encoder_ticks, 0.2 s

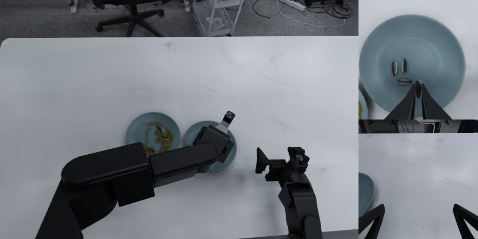R joints 7 12 -8 -105 -14 3 32, 425 -303 72, 92 -3 -38, -3 -100 0, 99. L joints 58 -1 -86 78 61 40 -68, 452 -108 57, 23 -17 -96, -59 -80 0, 8. Camera 203 55 755, 45 -8 -89, -7 -100 6
2127,2184,1953,855,1892,2084,2410,99,2703,2033,1069,2934,2742,2503,1273,8

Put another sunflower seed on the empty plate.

2127,2184,1953,855,1892,2084,2410,99,2675,2043,1054,2903,2744,2489,1291,7
